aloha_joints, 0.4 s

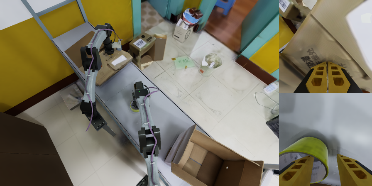R joints 57 150 136 -74 1 38, 279 126 25, 3 3 -100, 32 -95 -2, 50. L joints 39 146 139 -78 1 68, 396 624 69, 8 4 -100, -48 -87 -8, 0. Camera 63 -106 914, 29 33 -90, 75 -66 0
[0.685, 2.556, 2.434, -1.361, 0.014, 1.195, 0.00, 0.994, 2.614, 2.368, -1.285, 0.011, 0.669, 0.53]

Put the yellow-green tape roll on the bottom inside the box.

[0.688, 2.553, 2.415, -1.337, 0.009, 1.191, 0.00, 0.992, 2.619, 2.376, -1.295, 0.007, 0.668, 0.54]
